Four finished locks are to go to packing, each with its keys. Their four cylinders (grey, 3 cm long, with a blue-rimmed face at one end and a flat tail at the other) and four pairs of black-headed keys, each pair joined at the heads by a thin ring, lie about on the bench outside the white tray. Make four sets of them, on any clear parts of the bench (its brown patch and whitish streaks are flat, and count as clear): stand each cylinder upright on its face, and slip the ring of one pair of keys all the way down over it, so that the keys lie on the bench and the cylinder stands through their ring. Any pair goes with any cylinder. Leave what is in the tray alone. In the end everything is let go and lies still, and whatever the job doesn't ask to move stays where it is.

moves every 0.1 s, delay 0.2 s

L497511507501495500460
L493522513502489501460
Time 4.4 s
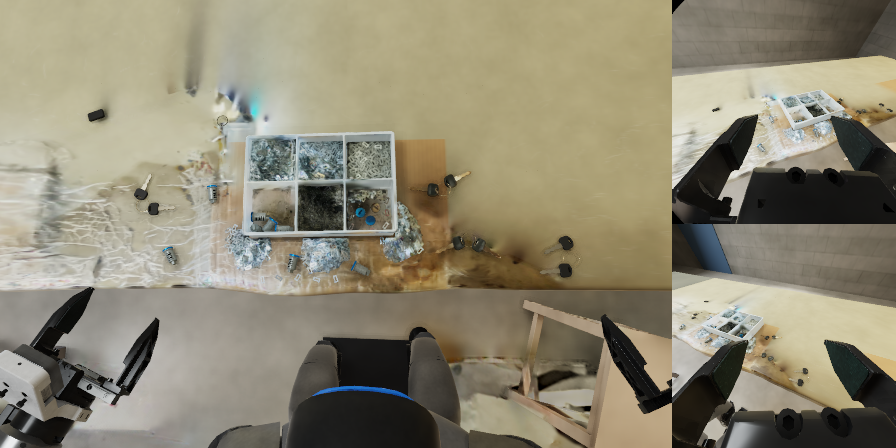C577 R566613257463527589592500539082e575627189 L433616256540526588592496460082e425633189

L494531517502487501468
L495534519500488501487
L496534519498488502500
L495534518497487502500
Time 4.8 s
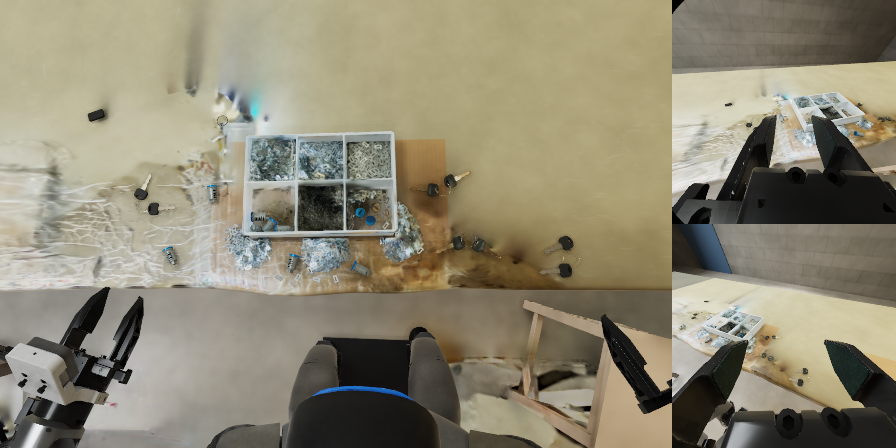C577 R566613257463527589592500539082e575627189 L429624260526523594597497474037e426639189

L495534517496487502500
L494534516496487501500
L494534516494487502500
L494535515493486502500
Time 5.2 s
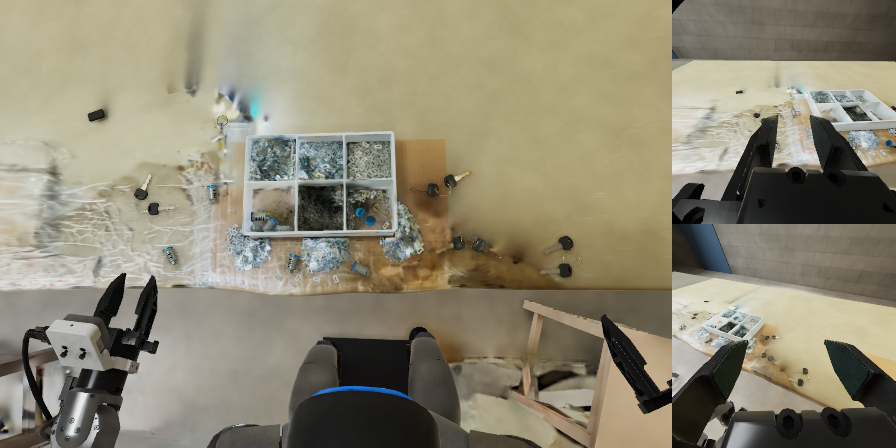C577 R566613257463527589592500539082e575627189 L427635266510526596600497491035e428647190

L494535514492486501500
L494535513492486500500
L497522509494492501500
L499520508495493501500
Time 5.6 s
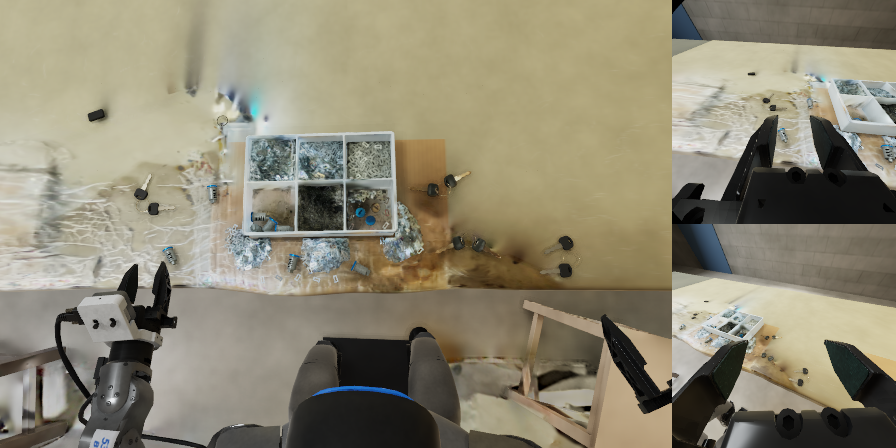C577 R566613257463527589592500539082e575627189 L424648271492534594600497509035e429651193

L497519507495492501500
L497519508496492501500
L498512505497495501500
L499510504498495501500
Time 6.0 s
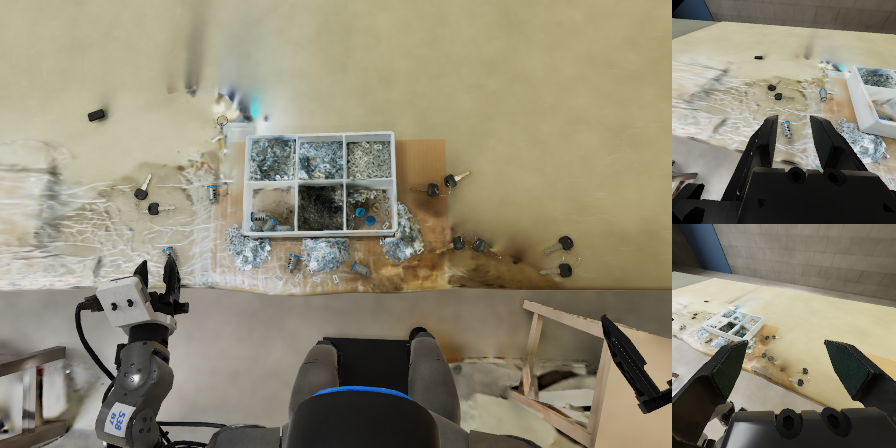C577 R566613257463527589592500539082e575627189 L423656274483541589598498520035e430654196

L498508504498495501500
L499508505498496501500
L499507504498497501500
L499505504499497501500
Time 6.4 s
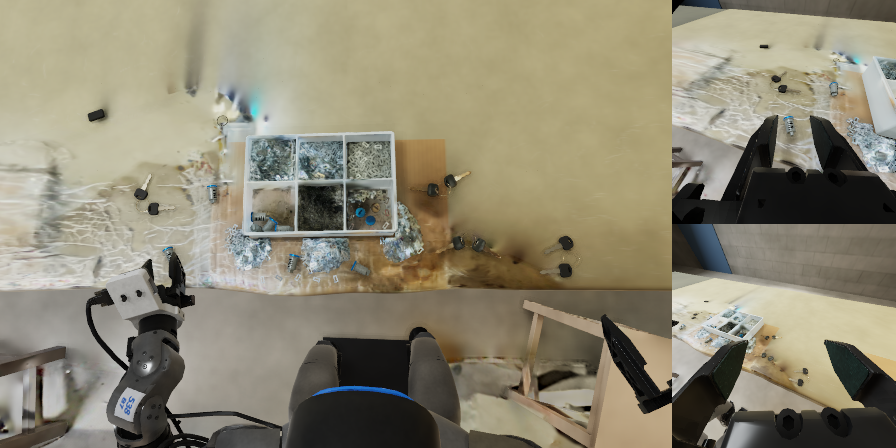C577 R566613257463527589592500539082e575627189 L422661275477545586596498527035e430656198

L499504504499497501500
L499504504499497501500
L500503504
L500500503
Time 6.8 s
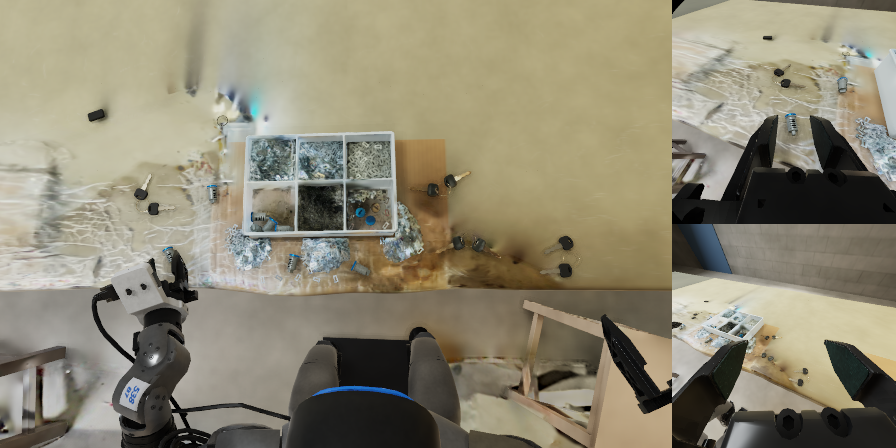C577 R566613257463527589592500539082e575627189 L421664276473548584595499531035e430657200

L500498502
L501496502
L501495502
L502495502
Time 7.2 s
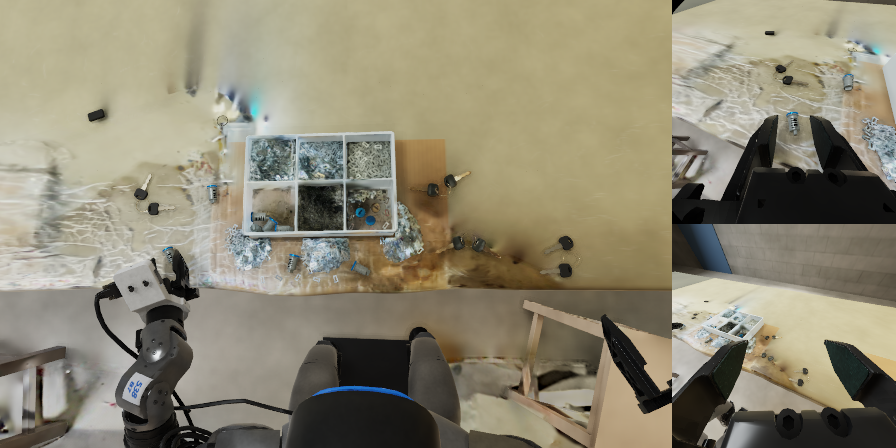C577 R566613257463527589592500539082e575627189 L421666277472549582594499533035e430657201

L502495502
L502496501
L501497501
L500498501
hold
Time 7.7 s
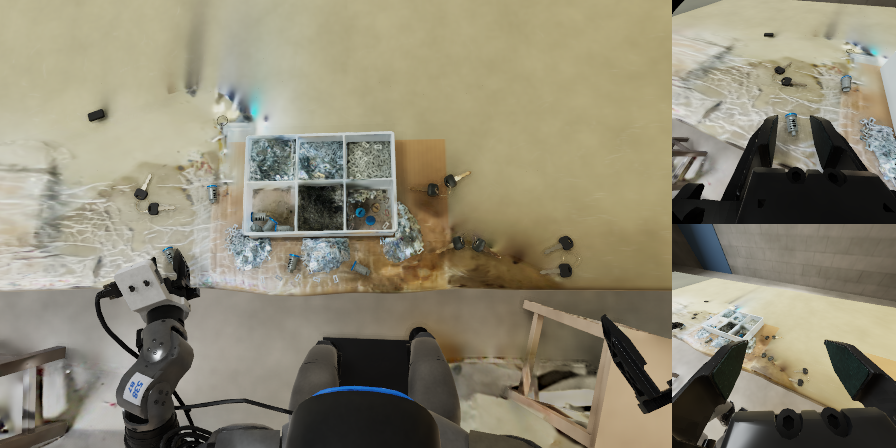C577 R566613257463527589592500539082e575627189 L421665277472548583595499532035e430657201

hold
hold
hold
L500506501
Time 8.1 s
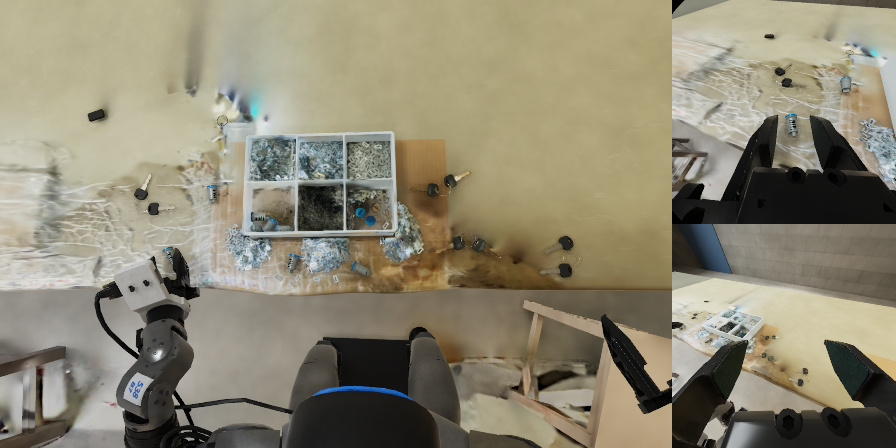C577 R566613257463527589592500539082e575627189 L421665277472548583595500533035e431658201

L500511501
L500514501
L500514500
L499513500
L500512500
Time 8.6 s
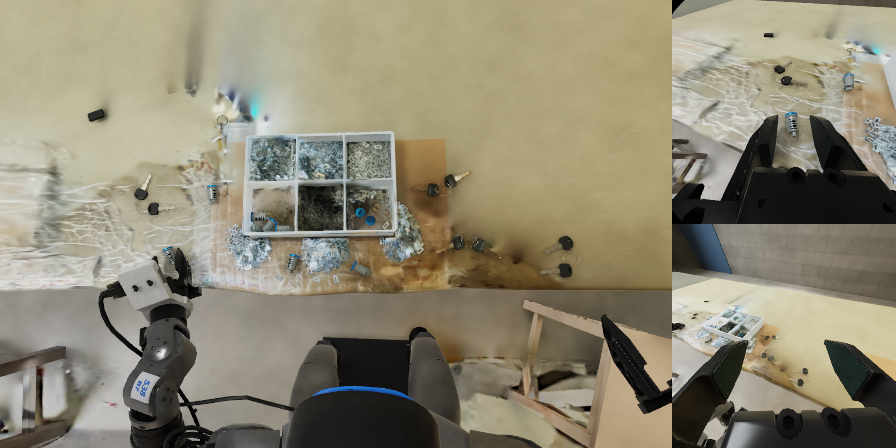C577 R566613257463527589592500539082e575627189 L421667278471547584595500532035e432659201

L500512500
L500512500
L500510500
L500507499
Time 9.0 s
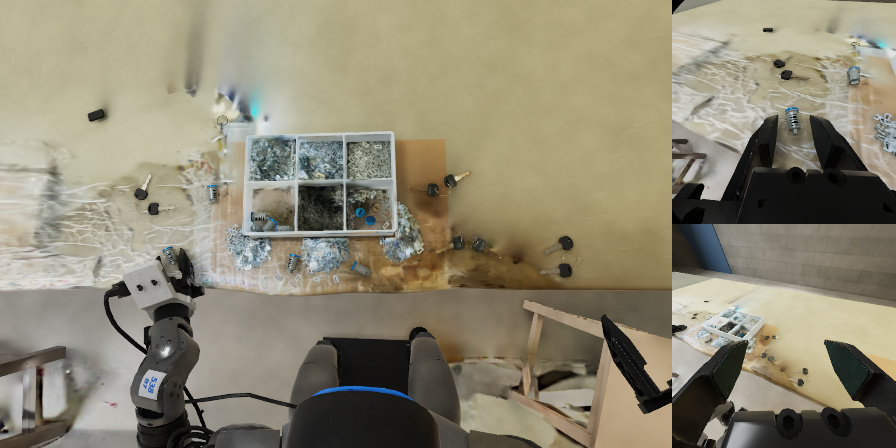C577 R566613257463527589592500539082e575627189 L421671278471547584595500532035e433660200

L501505499
L501505498
L501505498
L501505498
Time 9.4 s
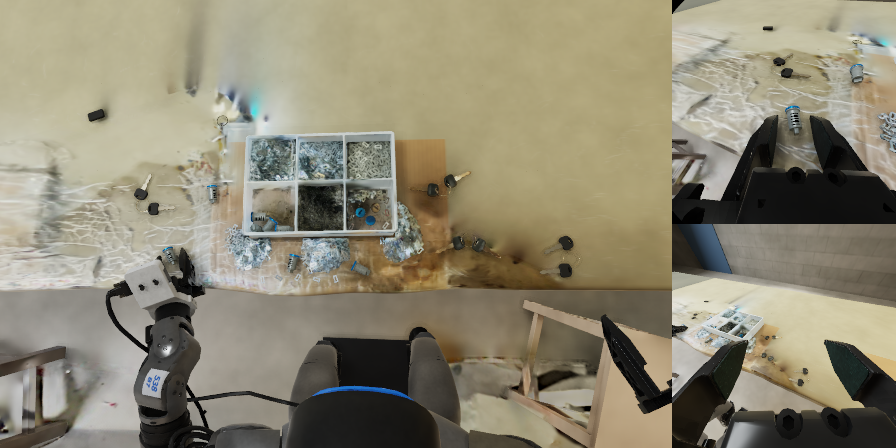C577 R566613257463527589592500539082e575627189 L420672278471546584595500533035e433660200

L501505498
L501505498
L501504499
L501503499
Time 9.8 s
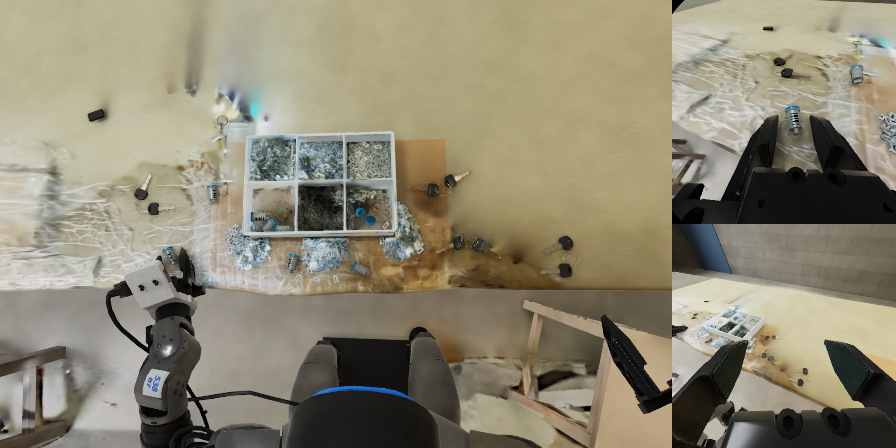C577 R566613257463527589592500539082e575627189 L420672278471546584594500533035e434660200

L501504497498493499500
L501504496498486499500
L502503496498489499500
L503504496498496499500
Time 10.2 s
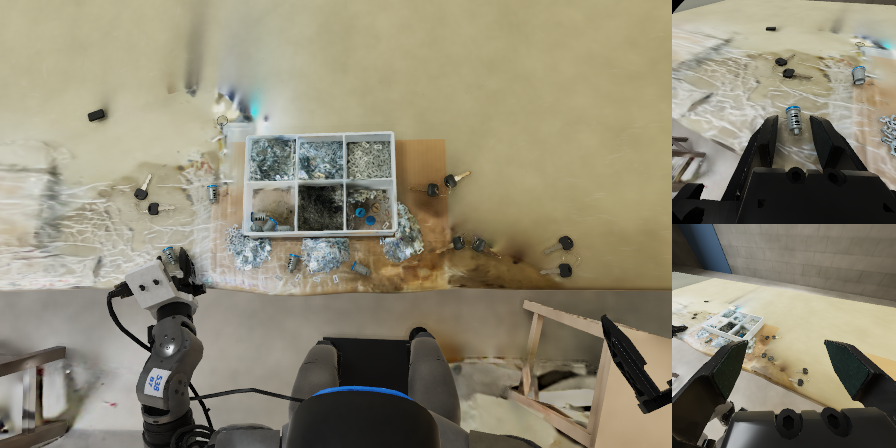C577 R566613257463527589592500539082e575627189 L420672278467546582593499538035e434661200

L503503498
L503503499
L503503499
L503503499
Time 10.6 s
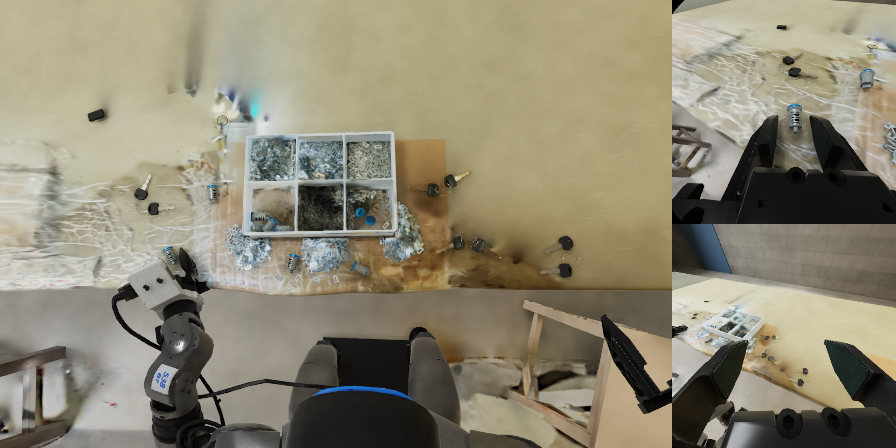C577 R566613257463527589592500539082e575627189 L420672278461546580590500544035e436663202

L502503499
L502503499
L502503499499501500466
L501503499499501500466
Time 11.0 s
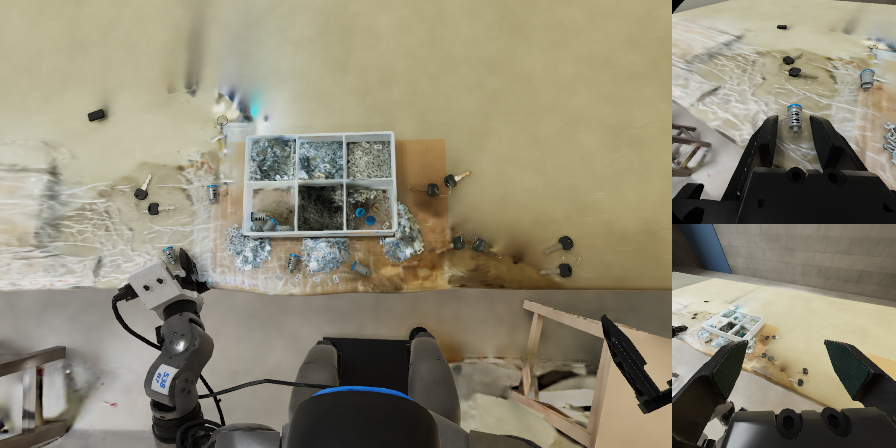C577 R566613257463527589592500539082e575627189 L420672278461546580590499544035e436663202

L501502500499501500481
L500503499499500500488
L500503499499500500488
L500502499499500500488
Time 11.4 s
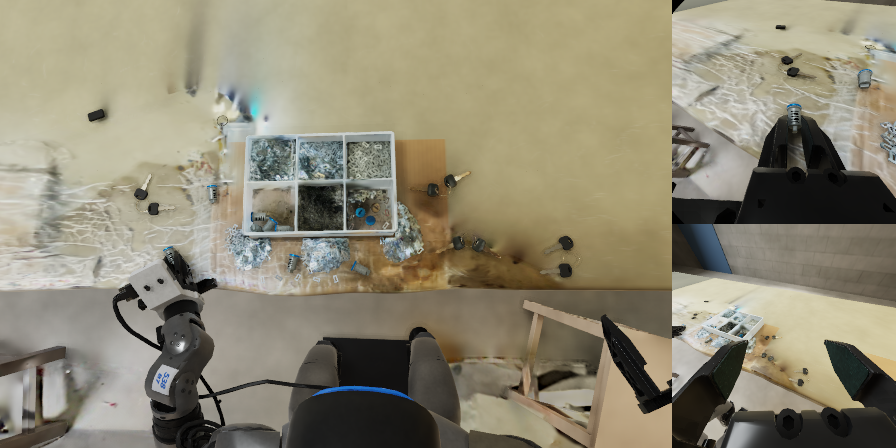C577 R566613257463527589592500539082e575627189 L421672278461546580590499544013e436663202

L500502499
L500502499
L500502499
L500502499
L500502499
L500502499
L500502499
L500502499
L499494500
L498485501
L498478502
L496471504
L497475504502507500490
L498482503501515500490
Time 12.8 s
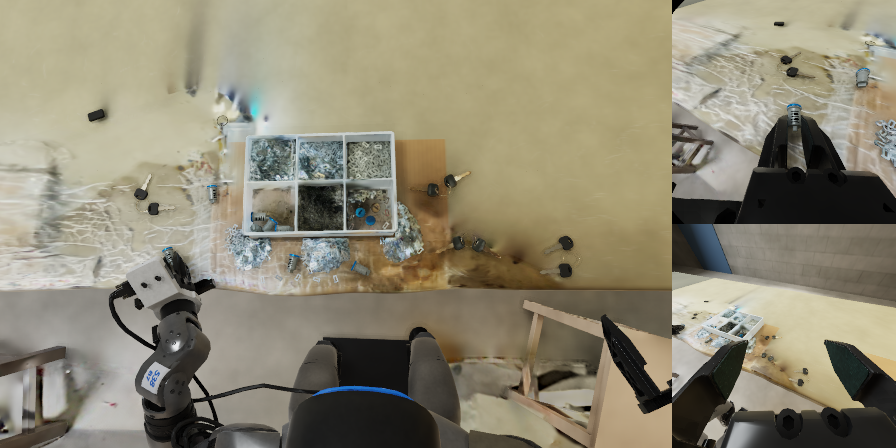C577 R566613257463527589592500539082e575627189 L421669277463550578590501543013e434662204

L497485504502519500490
L495484506503520500490
L492483507503519501490
L491483508502520502490
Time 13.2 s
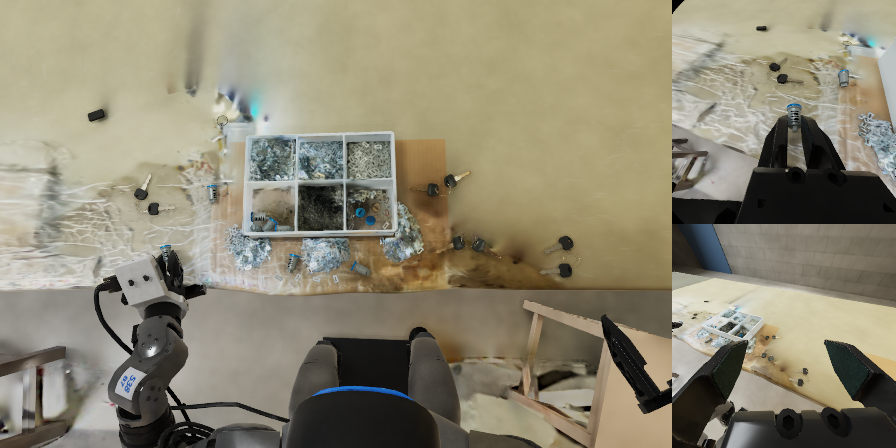C577 R566613257463527589592500539082e575627189 L421666277479553582597500524013e429656203

L491483509503520502490
L491484510503520503490
L491484510503520504490
L492485511503520504490
